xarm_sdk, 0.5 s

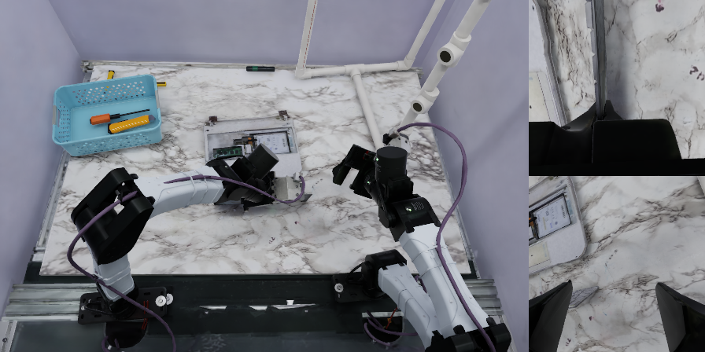R 242 -267 157, 82 2 -57, -21 -92 -34, 88. L 237 -45 60, 19 -52 -83, -97 2 -23, 4. Camera -190 24 964, 48 -8 -87, -9 -100 4
right.set_servo_cartesian([241.8, -267.3, 157.3, -149.1, -48.6, -37.0])
right.set_gripper_position(850)
left.set_servo_cartesian([236.8, -45.0, 59.8, -164.4, -30.4, -99.4])
left.set_gripper_position(36)

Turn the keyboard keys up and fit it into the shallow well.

right.set_servo_cartesian([241.6, -267.6, 157.1, -149.2, -48.6, -37.0])
left.set_servo_cartesian([241.3, -36.4, 95.1, -159.1, -26.6, -101.0])
left.set_gripper_position(0)
